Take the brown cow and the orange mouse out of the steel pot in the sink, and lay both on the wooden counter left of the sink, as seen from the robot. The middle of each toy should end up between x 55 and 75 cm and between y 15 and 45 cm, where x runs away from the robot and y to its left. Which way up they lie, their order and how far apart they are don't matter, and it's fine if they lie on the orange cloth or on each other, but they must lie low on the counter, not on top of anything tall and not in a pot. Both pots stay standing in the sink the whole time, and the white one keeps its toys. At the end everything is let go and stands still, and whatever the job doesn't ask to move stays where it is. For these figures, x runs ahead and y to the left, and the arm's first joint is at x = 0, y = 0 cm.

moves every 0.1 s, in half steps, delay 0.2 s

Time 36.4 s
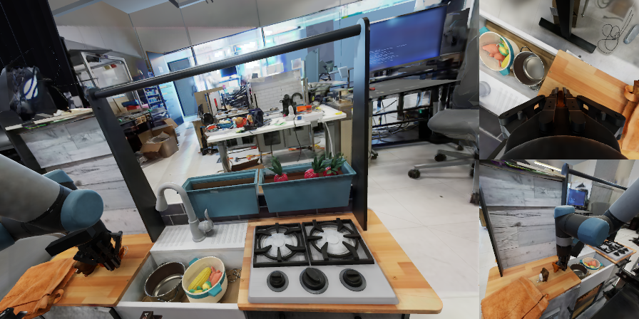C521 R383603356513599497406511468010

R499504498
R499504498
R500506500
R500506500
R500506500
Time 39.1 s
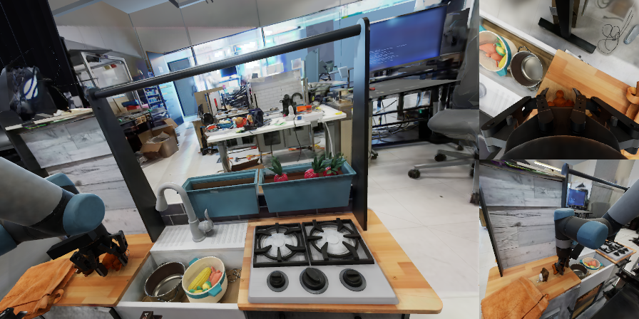C521 R383605356513599496406511468051

R481408471
R492474491
hold
hold
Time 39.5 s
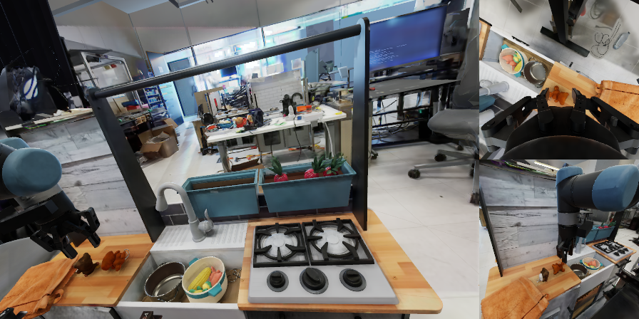C521 R378579350513599496406511468051

hold
hold
hold
hold
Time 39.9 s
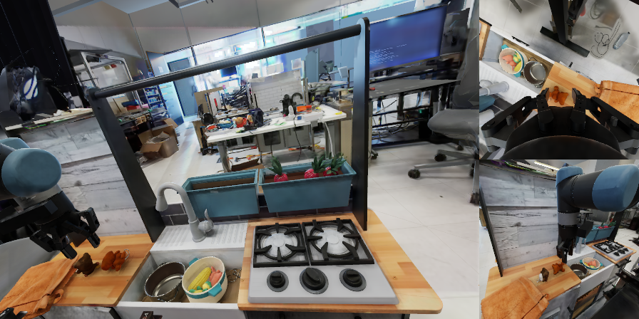C521 R378579350513599496406511468051

hold
hold
hold
hold
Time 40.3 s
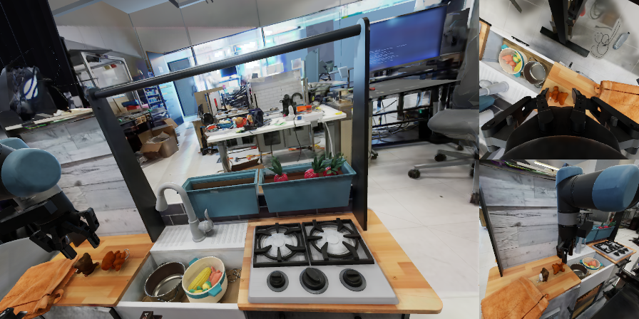C521 R378579349513599496406511468051

hold
hold
hold
hold
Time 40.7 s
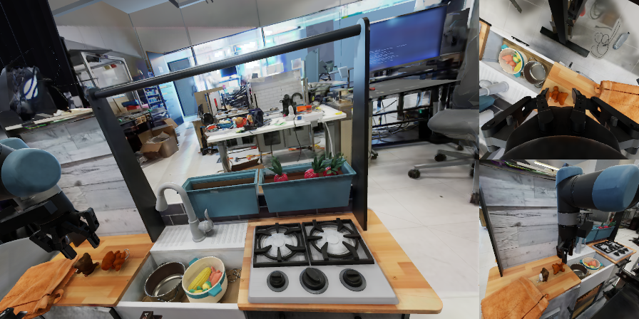C521 R378579349513599496406511468051

done
